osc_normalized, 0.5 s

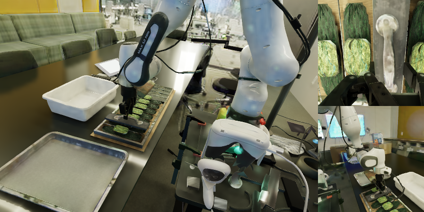R 495 69 89, 0 -1 -100, -9 100 -1, 48. Camera 123 716 586, 28 -82 -50, -92 -38 12

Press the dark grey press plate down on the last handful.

[0.001, -0.002, -0.058, 0.004, -0.002, 0.000, -0.08]
